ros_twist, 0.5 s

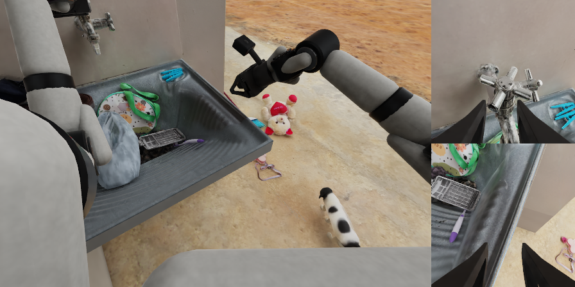R 614 -4 83, 48 59 -65, 78 -63 0, 33. L 681 404 285, 91 23 -35, 25 -97 0, 30. Base. Camera 65 59 420, 69 0 -72, -1 -100 -1

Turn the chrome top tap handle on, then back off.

right_twist: {linear: {x: 0.000, y: -0.001, z: 0.000}, angular: {x: 0.00, y: 0.00, z: 0.00}}
right_gripper: {position: 0.034}
left_twist: {linear: {x: 0.011, y: -0.028, z: 0.006}, angular: {x: 0.03, y: 0.00, z: 0.02}}
left_gripper: {position: 0.030}
cmd_vel: {linear: {x: 0.000, y: 0.000}, angular: {z: 0.006}}
